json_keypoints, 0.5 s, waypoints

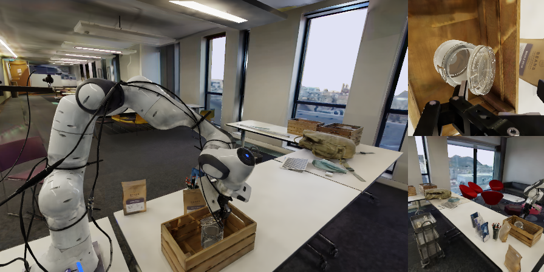R 492 -179 209, 6 51 -86, 12 85 51, 88. Camera 14 -739 717, 58 77 -26, 80 -59 3
{"arm": {"points": [485.7, -239.9, 312.3, 486.2, -225.0, 181.7, 498.8, -133.3, 236.4]}}

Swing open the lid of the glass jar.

{"arm": {"points": [503.6, -259.7, 254.9, 502.0, -231.4, 126.5, 500.3, -145.0, 190.6]}}
